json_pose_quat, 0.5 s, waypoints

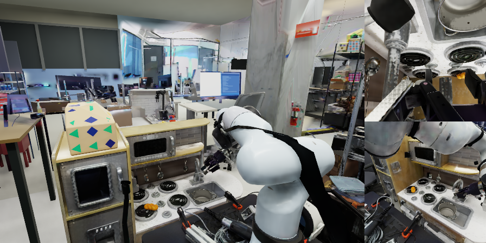R 673 -169 128, 13 74 -66, -98 18 0, 46. Camera -315 433 769, 88 -40 -26, -41 -91 0
{"arm": {"position": [0.673, -0.169, 0.128], "rotation": [0.315, -0.585, 0.700, 0.262], "gripper": 0.046}}

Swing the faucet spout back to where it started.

{"arm": {"position": [0.679, -0.141, 0.130], "rotation": [0.316, -0.577, 0.708, 0.257], "gripper": 0.045}}
